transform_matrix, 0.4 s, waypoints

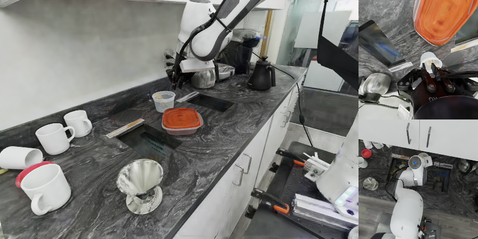R 652 13 140, 39 -6 -92, 35 93 8, 26. Camera 134 575 402, 59 -64 -50, -75 -66 -4
matrix: -0.851 0.351 0.391 0.652 0.355 0.933 -0.064 0.013 -0.387 0.084 -0.918 0.140; gripper: 0.026

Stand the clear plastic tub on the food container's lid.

matrix: -0.862 0.247 0.443 0.712 0.267 0.963 -0.017 -0.027 -0.431 0.104 -0.896 0.112
